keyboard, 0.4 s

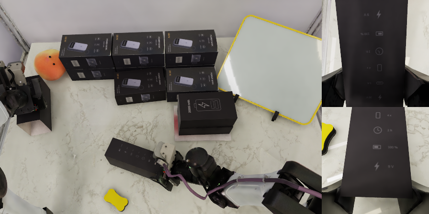R -30 807 208, -87 39 29, 32 1 95, 58. L -453 778 422, -13 79 61, 98 -1 22, 74. Camera 850, -2 89 47, 100 2 0

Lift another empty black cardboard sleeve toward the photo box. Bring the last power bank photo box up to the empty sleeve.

R> d3 r4 s2 k1 l1 x13 L> d4 r14 s7 k1 e2 l1 x2
